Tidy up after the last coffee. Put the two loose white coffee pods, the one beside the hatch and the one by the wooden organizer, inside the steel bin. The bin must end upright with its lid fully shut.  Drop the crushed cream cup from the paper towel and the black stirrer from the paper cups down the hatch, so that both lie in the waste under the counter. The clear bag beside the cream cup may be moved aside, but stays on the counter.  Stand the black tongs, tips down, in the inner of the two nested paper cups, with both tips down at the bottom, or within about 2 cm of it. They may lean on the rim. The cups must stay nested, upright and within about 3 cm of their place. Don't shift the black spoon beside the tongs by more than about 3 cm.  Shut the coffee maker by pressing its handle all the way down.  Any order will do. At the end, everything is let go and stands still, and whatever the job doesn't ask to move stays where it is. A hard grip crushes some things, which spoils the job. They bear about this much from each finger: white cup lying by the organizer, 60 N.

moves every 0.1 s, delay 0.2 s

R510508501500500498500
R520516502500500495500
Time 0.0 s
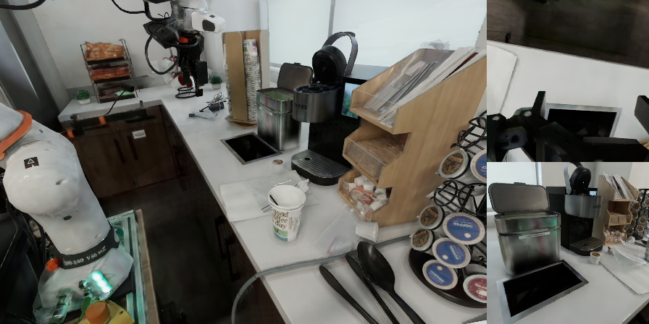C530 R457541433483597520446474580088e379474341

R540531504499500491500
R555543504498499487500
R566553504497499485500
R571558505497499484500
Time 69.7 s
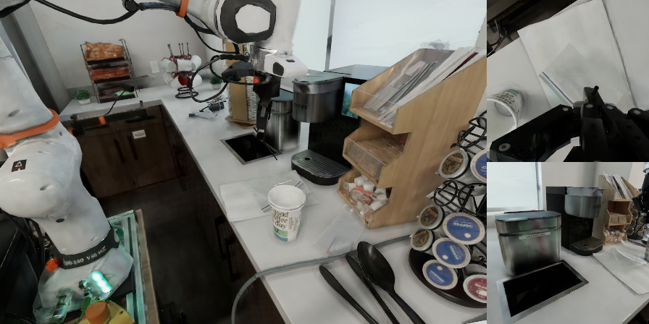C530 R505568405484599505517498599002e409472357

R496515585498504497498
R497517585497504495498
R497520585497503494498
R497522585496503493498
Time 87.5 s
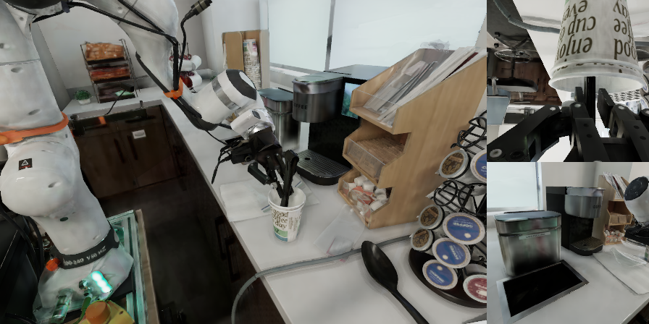C530 R518587362529554421594502535020e419476365

R506505498503499499490
R505504499
R503503499
hold
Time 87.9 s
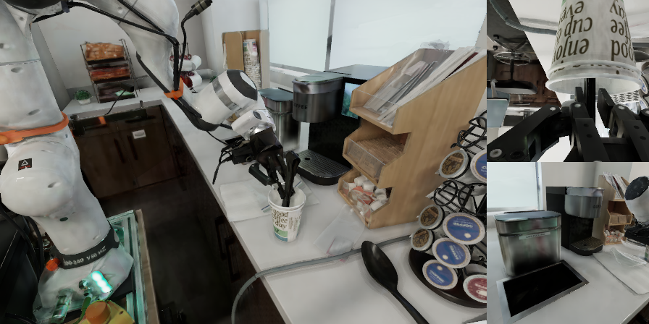C530 R519587362529555422594501535020e419476365

hold
hold
R499499501500500500534
R499499501500500500534
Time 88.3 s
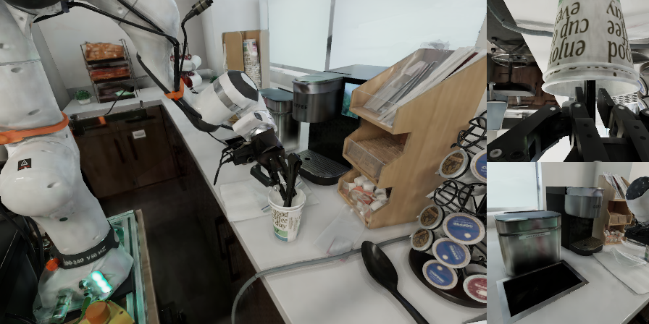C530 R520588362530556423593500536020e420476365

R499499501500500500533
R499499501500500500525
R495492510500500500516
R492485520500500500508
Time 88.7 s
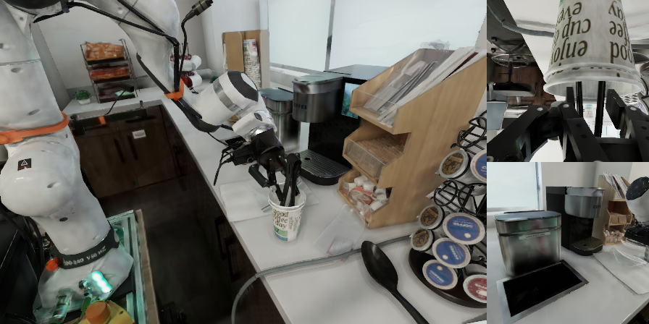C530 R520588362530556423593500536042e420476365

R487473532
R483461539
R482449538
R483442533
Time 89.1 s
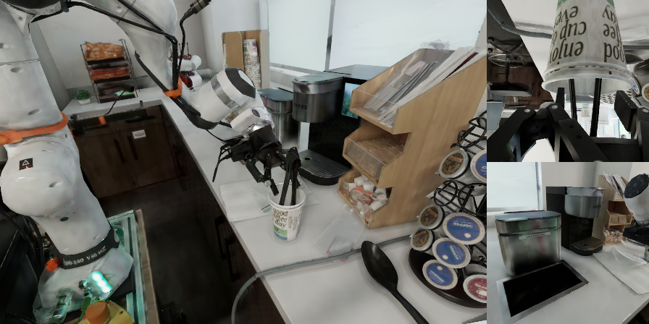C530 R519586367531556423593499537054e418475365

R485445523499502503500
R487450516499502503500
R489463510499502504500
R490473507500502504500
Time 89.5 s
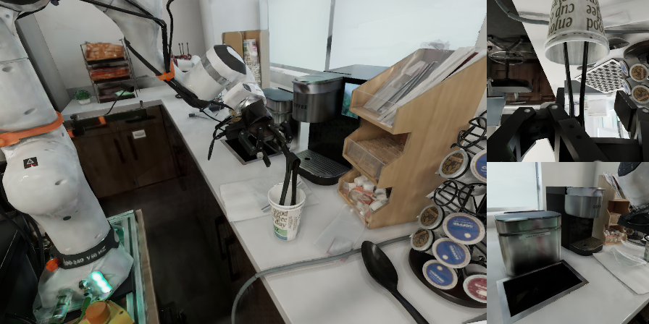C530 R516571377533555423593496537054e413474364

R491483504500502505500
R491489503499502505500
R492493502499502504500
R492494502499501504500
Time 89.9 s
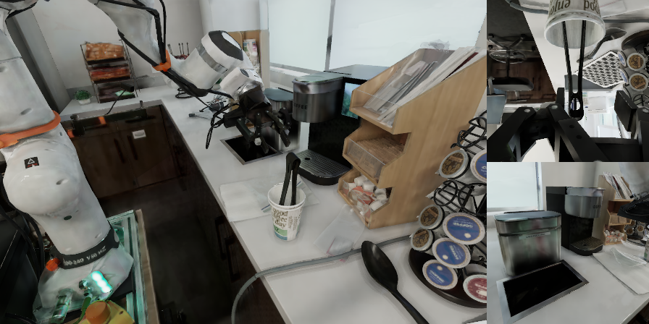C530 R515565379532555423593496537054e410473363

R492494503499501504500
R492494503499501504500
R493494503500501503500
R496495502
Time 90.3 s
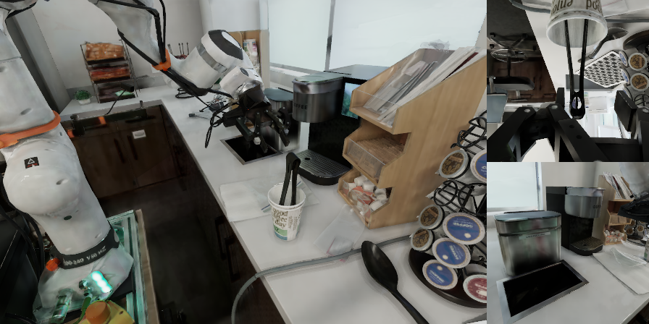C530 R514564379532555423593497536054e410473363

R498497500
hold
hold
hold
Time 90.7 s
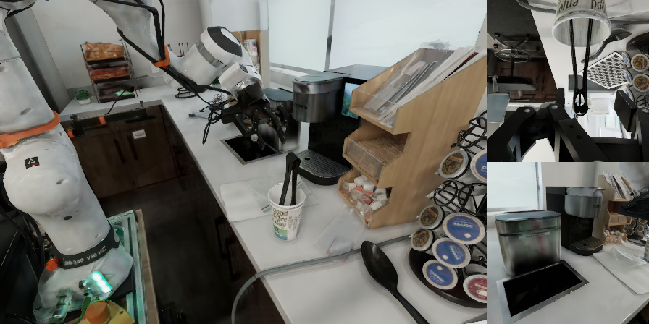C530 R513563380530556423593499536054e409473363

hold
hold
hold
hold
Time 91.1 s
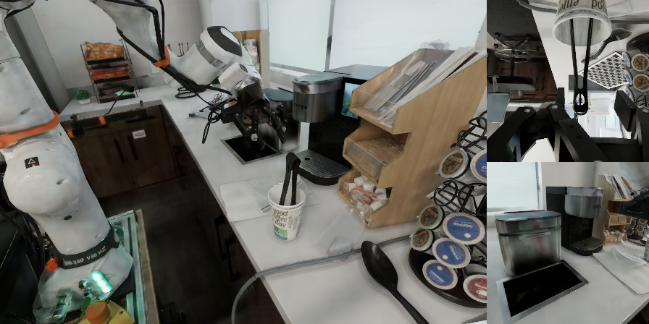C530 R513563380530556423593500536054e409473362

hold
hold
hold
hold
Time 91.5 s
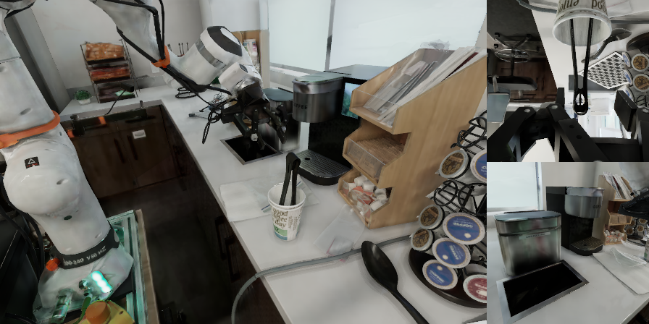C530 R513563380530556423593500536054e409473362

hold
hold
hold
hold
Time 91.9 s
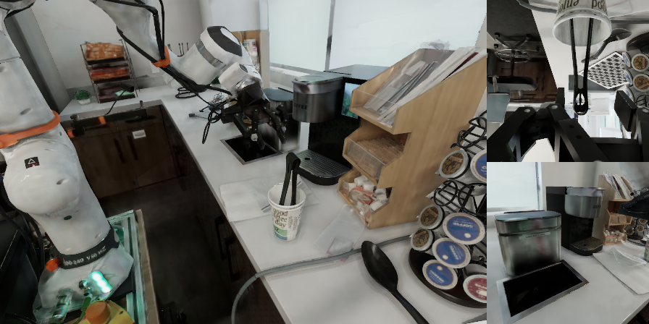C530 R513563380530556423593500536054e409473362

done
